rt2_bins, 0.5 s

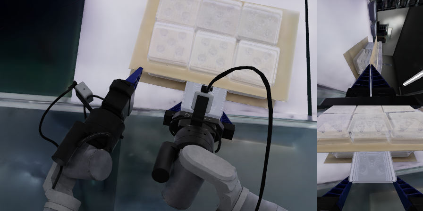R 464 -60 45, 76 -11 -64, -15 -99 0, 102. L 534 102 91, 92 -30 -26, 25 -8 97, 5. Camera 132 21 1118, 29 2 -96, 8 -100 0

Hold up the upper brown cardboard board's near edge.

0 157 124 126 128 128 128 51 128 128 128 128 128 128 255
